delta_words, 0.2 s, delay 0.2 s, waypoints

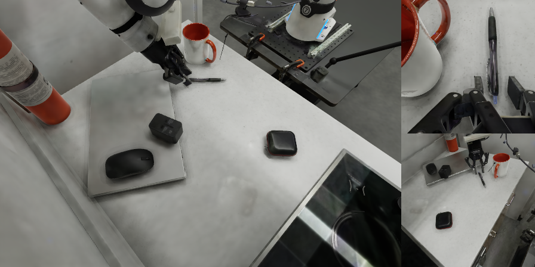R -40 510 468, 56 83 1, 2 0 -100, 34. Camera 530, 0 88 47, 100 0 0

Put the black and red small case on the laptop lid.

R left 5 up 15 tipaway 0 close 1
